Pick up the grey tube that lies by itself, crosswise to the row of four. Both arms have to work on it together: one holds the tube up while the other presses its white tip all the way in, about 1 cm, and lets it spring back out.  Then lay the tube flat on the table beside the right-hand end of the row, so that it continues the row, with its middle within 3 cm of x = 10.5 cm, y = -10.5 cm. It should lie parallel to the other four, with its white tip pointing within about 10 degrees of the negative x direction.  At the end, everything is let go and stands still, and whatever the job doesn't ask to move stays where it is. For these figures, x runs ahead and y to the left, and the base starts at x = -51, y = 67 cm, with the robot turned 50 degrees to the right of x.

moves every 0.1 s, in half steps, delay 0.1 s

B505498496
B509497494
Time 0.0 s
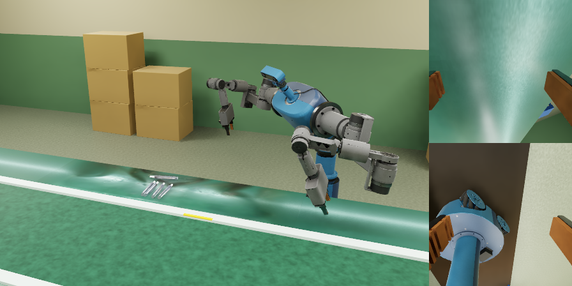C521 R522701827521597509531484594068 L607701596545588514532469589068

B514495493
B517494492
B517493492
B518493492
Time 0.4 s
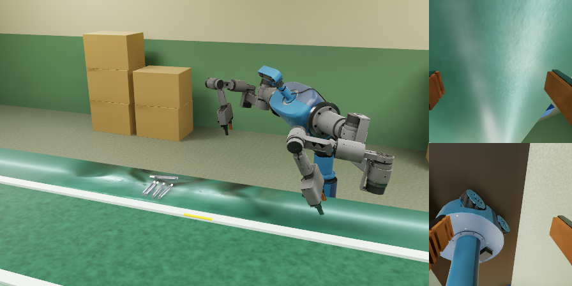C521 R520701828521597509532484593068 L602701597545588514533469589068

B517493491
B517493491
B517493491
B517493491
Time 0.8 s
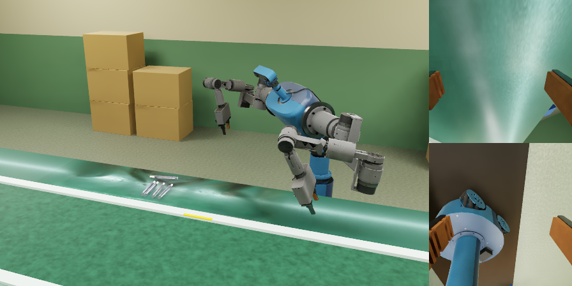C521 R517701830521597509534484593068 L594701597545588513535469588068

B518493492
B518493492
B518493492
B517493492
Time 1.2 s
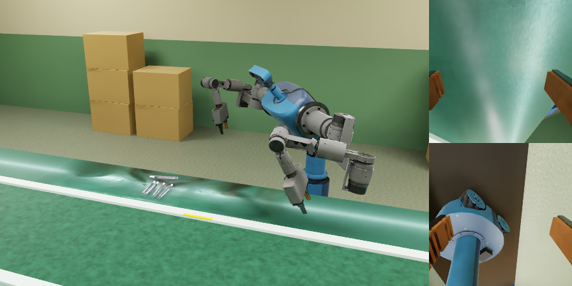C521 R513701832521597508536484592068 L587701598545588512537469588068

B517493491
B517493491
B517493491
B517493491
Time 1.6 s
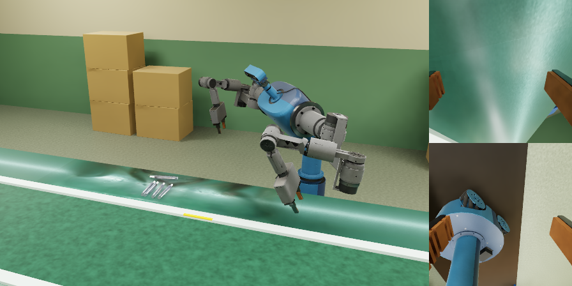C521 R510701835522597508537484591068 L579701599545588511538469587068

B517494491
B517494492
B518494492
B518493491
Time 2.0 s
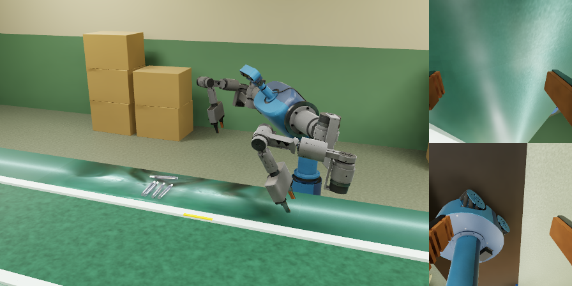C521 R507701837522597507539484591068 L572701600546588511540469586068

B518493491
B517493491
B517493492
B517493492
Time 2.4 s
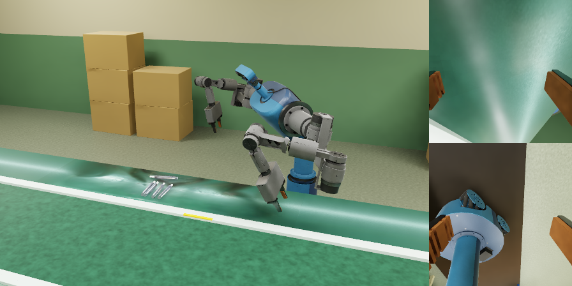C521 R503701840522597507541484590068 L564701602546588510541469586068

B517493492
B517493491
B518493491
B518493491
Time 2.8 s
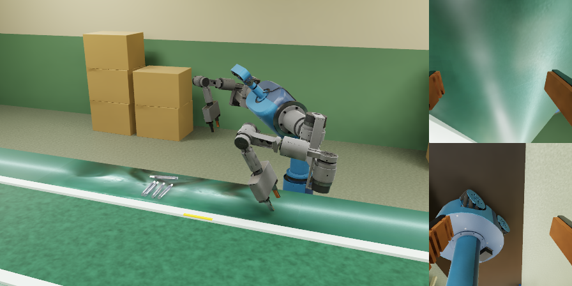C521 R500701842522597507542484589068 L557701603546588509543469585068

B518493491
B518493492
B517494492
B517494492
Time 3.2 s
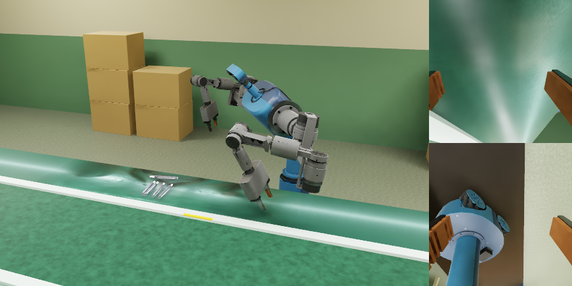C521 R497701845522597506544484588068 L549701605546588508544469584068

B517494491
B517493491
B517493491
B517493491
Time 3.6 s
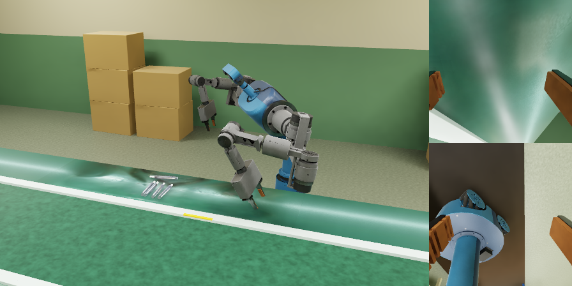C521 R494701847522597506545484588068 L542701606546588507546469583068

B517493492
B518493492
B518493491
B518493491
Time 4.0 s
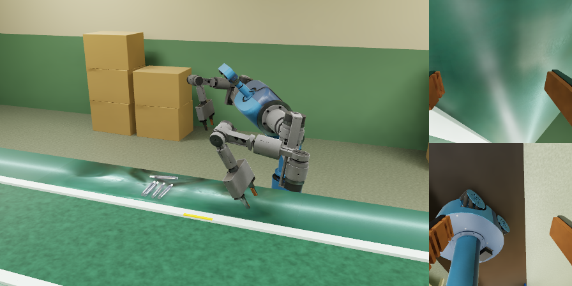C521 R491701850522597506547484587068 L534701608546588507547469583068

B517493491
B517493491
B517494492
B517494492
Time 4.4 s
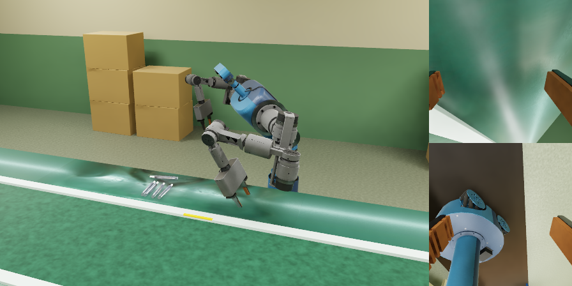C521 R488701852522597505549484586068 L527701610546588506549469582068

B518494492
B518493492
B518493491
B517493491
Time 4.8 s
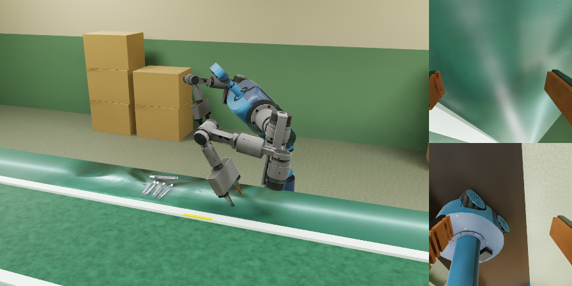C521 R485701855523597505550484585068 L520701612546588505550469581068

B517493491
B517493491
B517493492
B518493492
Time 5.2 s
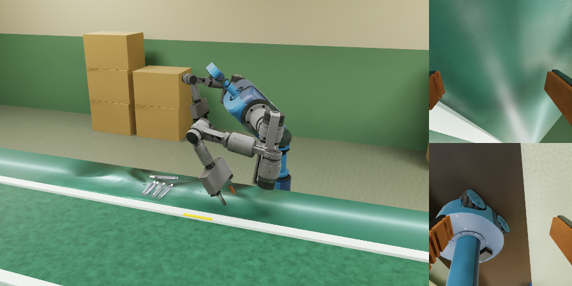C521 R482701858523597504552484584068 L512701614547588504552469580068

B518494491
B518494491
B517494492
B517493492
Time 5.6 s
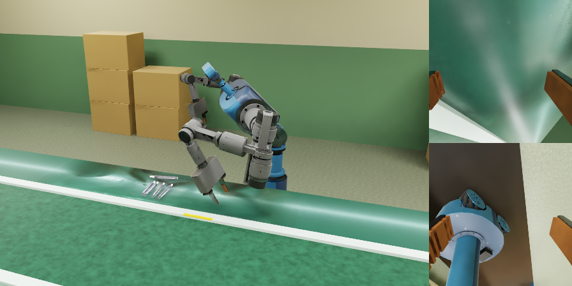C521 R479701861523597504553484583068 L505701617547588503553469579068

B517493492
B517493491
B518493491
B518493491
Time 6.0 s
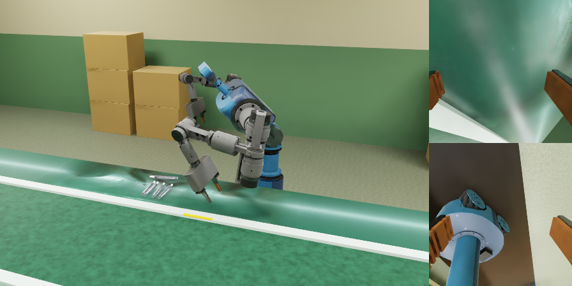C521 R476701863523597503555484582068 L498701619547588502554469578068

B518493491
B517494492
B512495494
B508497497
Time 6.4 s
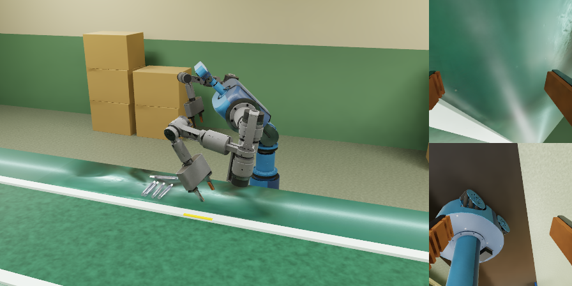C521 R473701866523597503556484581068 L491701622547588502556469577068

hold
hold
hold
hold
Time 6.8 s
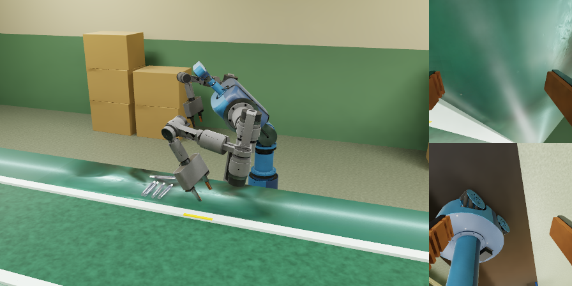C521 R473701867523597503556484581068 L489701622547588501556469577068

hold
L494502504498498502500
L475504510496494506500
L450506522491490511500
L429508535487486517500
L414510550484482521500
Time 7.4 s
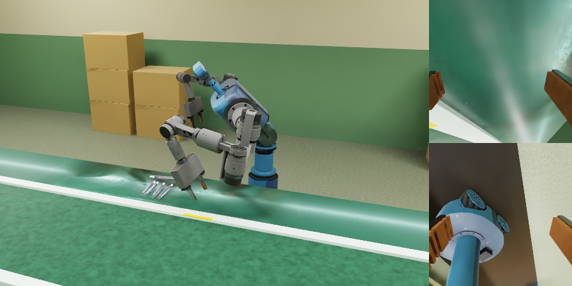C521 R472701867523597503556484581068 L481702626541591499553477582068

L401508565486478525500
L394506578488478529500
L392504594490478531500
L396500604494476530500
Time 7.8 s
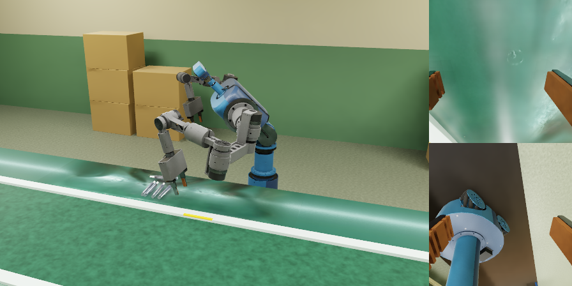C521 R472701867523597503556484581068 L460703640523597495539495592068

L405498613500476530500
L419496618502478528500
L431494617504482524500
L446494606506484521500
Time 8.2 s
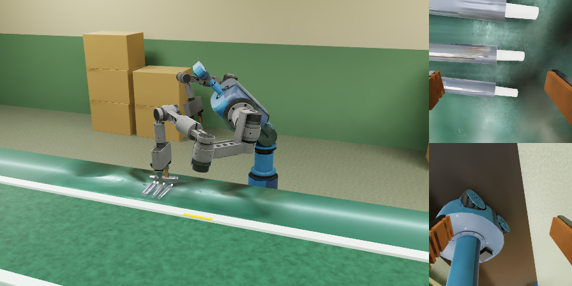C521 R472701867523597503556484581068 L440703664502600497521503598068

L461494593507488517500
L475494570505492512500
L487496541503496508500
L495498516
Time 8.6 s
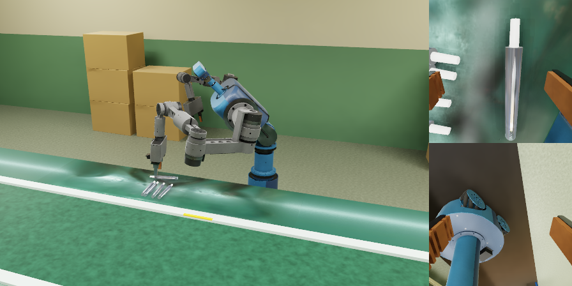C521 R472701867523597503557484581068 L432701682490600501512500599068

hold
hold
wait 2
L502520506500500494500
L507556519497500482500
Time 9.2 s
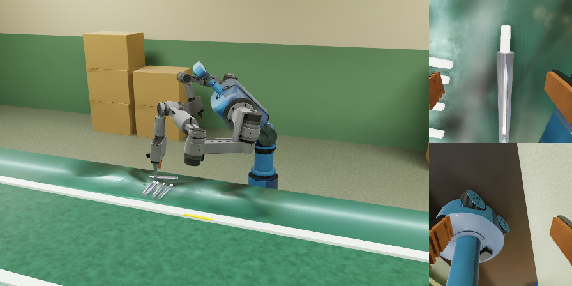C521 R472701867523597503557484581068 L431702683490600501511500599068

L510562521498500480500
L509530513499500490500
L502506502
hold
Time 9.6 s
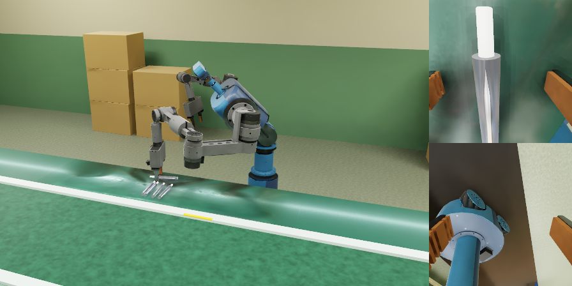C521 R472701867523597503557484581068 L433710686500600500511500599068

hold
hold
L500500496500502500470
L501500492500504500470
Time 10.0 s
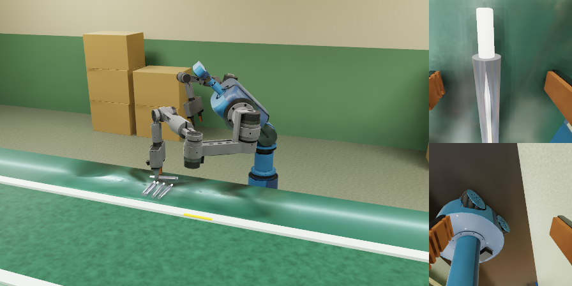C521 R472701867523597503557484581068 L432710686500600500511500599058

L500500494500502500460
L500500498500500500460
L500500500500500500484
L500500500500500500487
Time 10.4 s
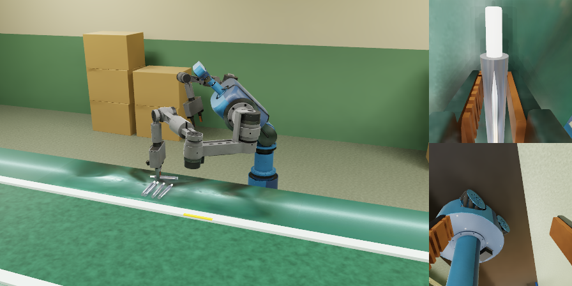C521 R472701867523597503557484581068 L433710685500600500512500599015

L500500500502500500487
L500500500502500500487
R496494496500498500488 L500494500
R490490493498496502488 L500486500
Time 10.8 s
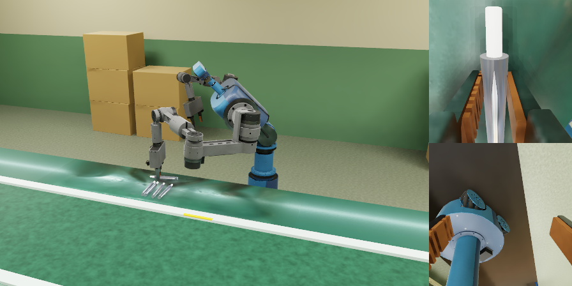C521 R473701867523597503556484581065 L432710685500600501512499599015

R489490491498494502485 L500480500
R491490491498494502487 L500474500
R492492495498496502495 L500478500
R492490495498496502487 L500488502500506502490
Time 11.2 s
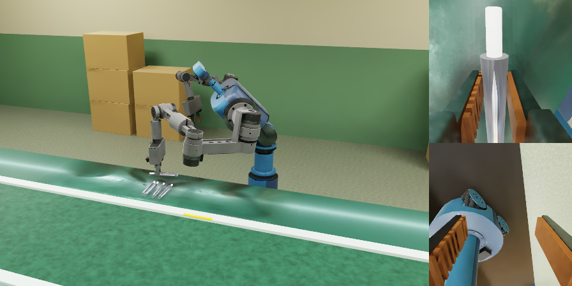C521 R471699866522598503554486583047 L432706685500600501512499599015

R491488491498496502487 L500490504500512504490
R489488491498496502484 L500488504501522508490
R489486491498494502487 L502486504503530510490
R487486491498494504484 L502486504505532510490
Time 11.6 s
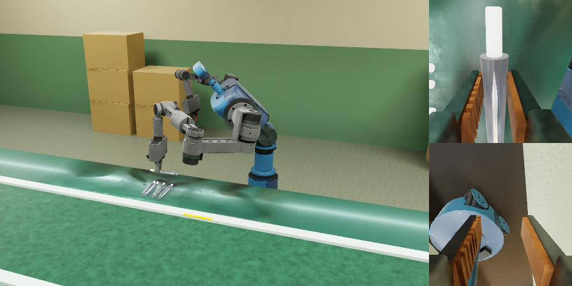C521 R469696864520598502551488585026 L433703686496600501526500597015

R487488491498494504487 L500486504505532510490
R489488489498494502484 L500486504505532510490
R489486489498494502486 L502486504505532510490
R489486491498494502500 L502486504507532511490
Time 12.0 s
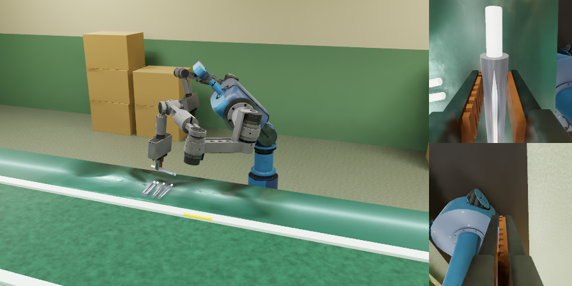C521 R466694862518598501548491587000 L433700687489599507550500587015

R489488491498494502500 L500486504507532509490
R489488491498494502500 L500486504507532509490
R489488491498494502500 L502486504509532509490
R489488491498494504500 L502484504510532507490
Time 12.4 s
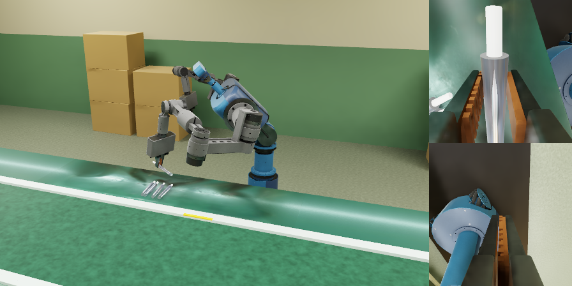C521 R464691860517599500544493590000 L432697689484598515571500571015

R489486491498494504500 L502484504510532507490
R489486491498494502500 L502486504510532507490
R489488491498494502500 L502486504510530505490
R489488491498494502500 L502486506512532505490
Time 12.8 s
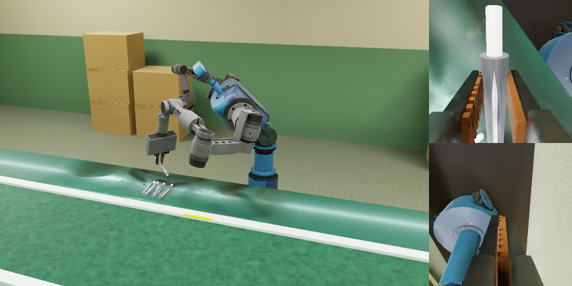C521 R461688858515599499540495591000 L433693690485595526587500550015

R489486489498496502500 L504486506512532505490
R489486489498496502500 L502484504512530503490
R487488491498494502500 L502484504512532503490
R489488491498494504500 L504486506512532503490
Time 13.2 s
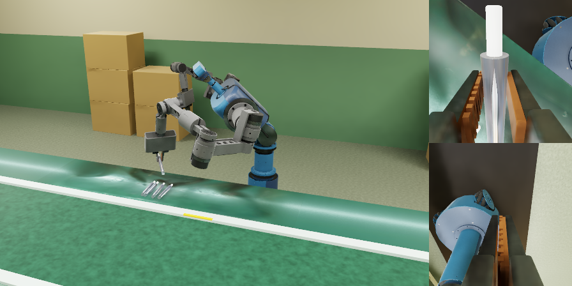C521 R459685856513599498537497593000 L433690691490592537597500526015

R489488491498494504500 L504486506512532501490
R489486491498494502500 L502484504512532501490
R489486491498494502500 L502484504512530501490
R489488491498494502500 L504486506510526499490
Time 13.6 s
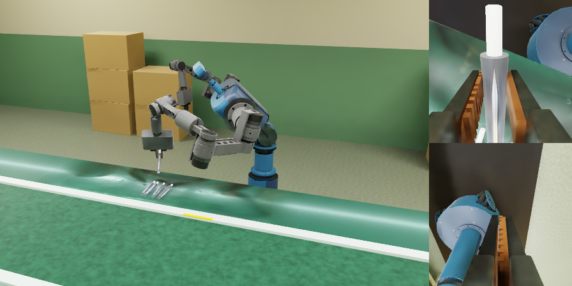C521 R456682854511599497533500595000 L434687693499589546600501501015

R489488491498494502500 L504488506508520499490
R492492493 L500494502504510500490
hold
hold
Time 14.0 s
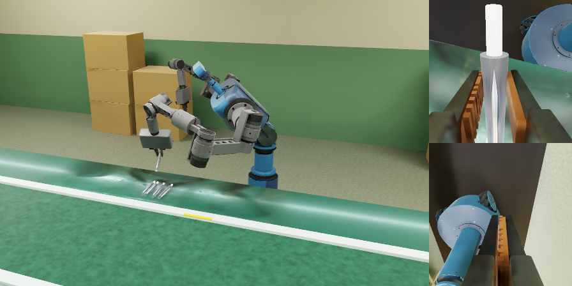C521 R454680853510599496530501596000 L434685693505587550599501489015

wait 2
R496502496498498502500
R481504481496490504500
R463506461493480508500
R444508438491472513500
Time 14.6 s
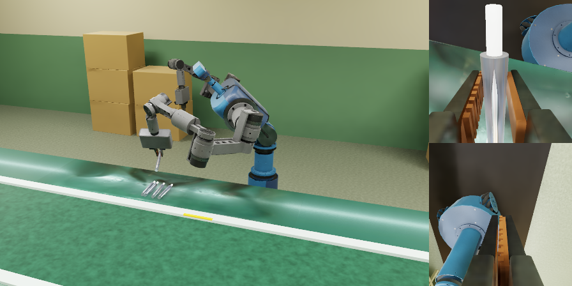C521 R451680850508599494524504597000 L434685694505587550599501489015

R432510417489464517500
R425514396486456521500
R425514374484452523500
R426514352482446525500
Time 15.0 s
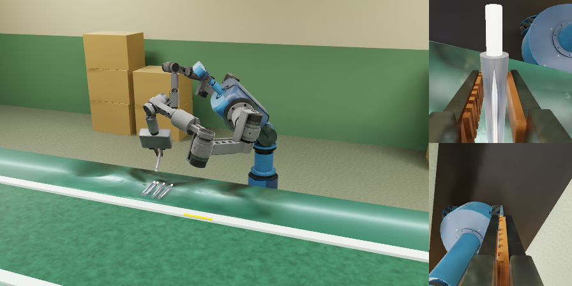C521 R437683830497599485493515599000 L434685694505587550599501488015

R432514333478442529500
R445514316476440530500
R460510305476440530500
R474504298474442532500
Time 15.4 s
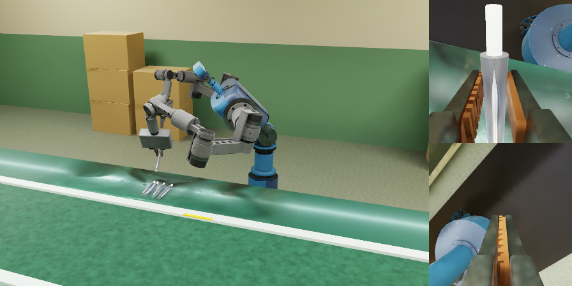C521 R422685793486592464448524582000 L434685694505587550599501489015

R495502293471444534500
R515494297471448534500
R528488308472452532500
R539482320472456530500
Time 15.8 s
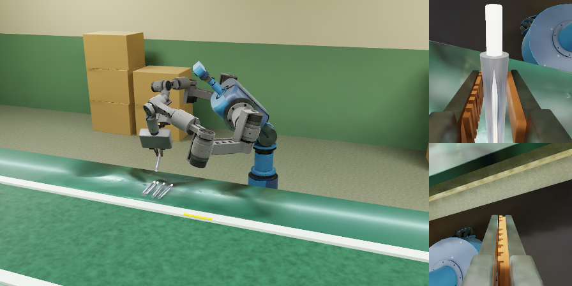C521 R422684750483578439414519548000 L434685694505587550599501489015

R548478339472464528500
R552474359472468526500
R550474385476474522500
R545478409481482517500
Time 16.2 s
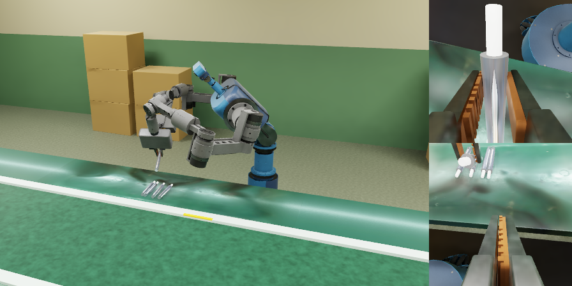C521 R431679717487560421402506520000 L434685694505587550599501489015

R535482436487488511500
R521488463492492505500
R509496487
hold
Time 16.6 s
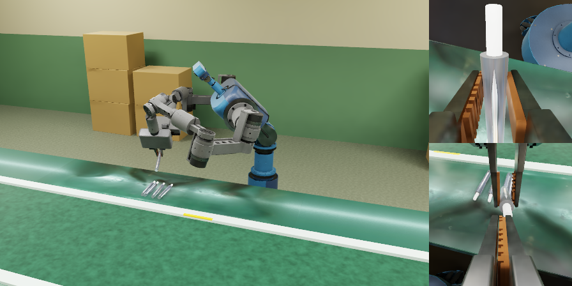C521 R437676705490552415401500511000 L434685693505587550599501489015

hold
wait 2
R494504496
R490508493
R492506493
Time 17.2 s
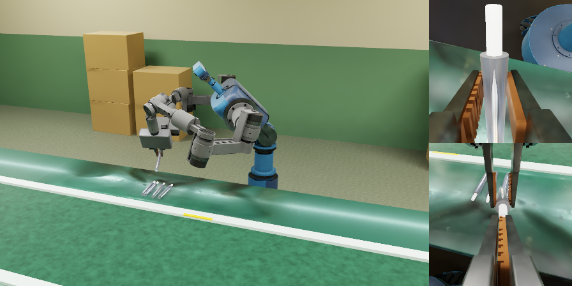C521 R436676705490551415401500512000 L434685694505587550599501489015

R495506492
R496504494
R498504494
R498504494
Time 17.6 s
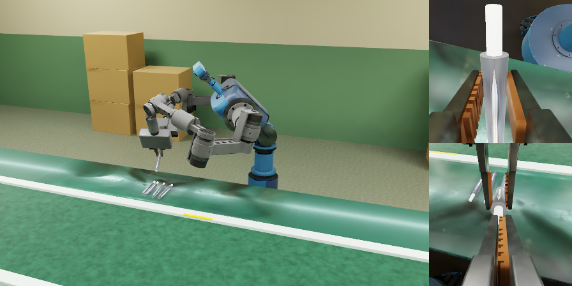C521 R435677703490551415401500512000 L434685694505587550599501489015

R500504494
R500504494
R500504494
R500504494
